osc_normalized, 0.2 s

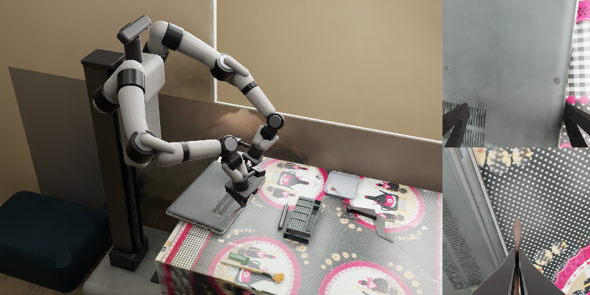R 444 -143 69, 8 14 -99, 91 -42 1, 4. L 372 72 35, -42 -23 -88, 6 96 -28, 90. Camera 825 -1460 1245, -27 78 -56, 94 33 0

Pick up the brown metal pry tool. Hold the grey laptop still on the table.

[-0.046, -0.086, -0.002, -0.016, 0.007, 0.033, 1.00, 0.000, 0.000, 0.000, 0.000, 0.000, 0.000, -0.99]
